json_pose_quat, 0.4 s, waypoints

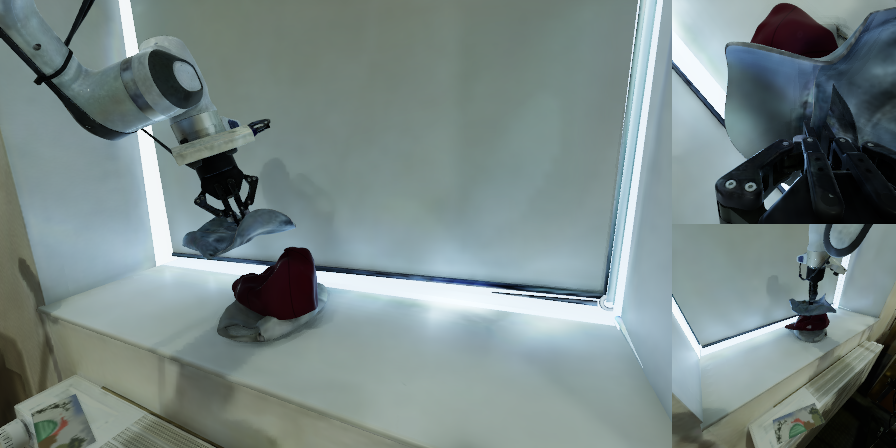R 637 -67 207, 17 -23 -96, -59 75 -29, 11. Camera 57 -441 339, 94 28 -21, 28 -96 -5
{"arm": {"position": [0.637, -0.067, 0.207], "rotation": [0.045, -0.323, 0.935, -0.140], "gripper": 0.011}}

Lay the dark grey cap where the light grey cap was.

{"arm": {"position": [0.647, 0.093, 0.178], "rotation": [0.069, -0.415, 0.897, -0.138], "gripper": 0.000}}
